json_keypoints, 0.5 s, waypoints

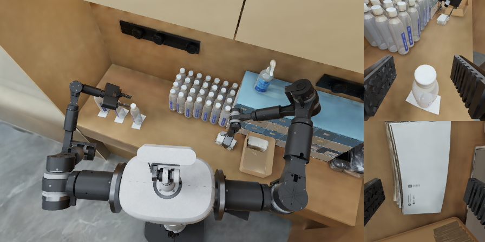R 421 -309 63, 19 -5 -98, 90 -40 19, 80. L 535 297 247, 5 -87 -50, -100 -6 0, 54. Camera -155 -48 1346, 47 2 -88, 7 -100 1
{"right": {"points": [398.1, -302.7, 180.2, 376.1, -289.2, 52.9, 465.5, -328.6, 72.2]}, "left": {"points": [528.9, 401.2, 306.6, 498.1, 295.0, 247.0, 572.3, 299.5, 247.0]}}

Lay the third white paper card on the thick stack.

{"right": {"points": [382.4, -297.6, 207.8, 360.6, -283.8, 80.4, 450.1, -323.5, 99.9]}, "left": {"points": [528.9, 401.2, 306.4, 498.6, 295.1, 246.8, 571.7, 299.5, 246.7]}}
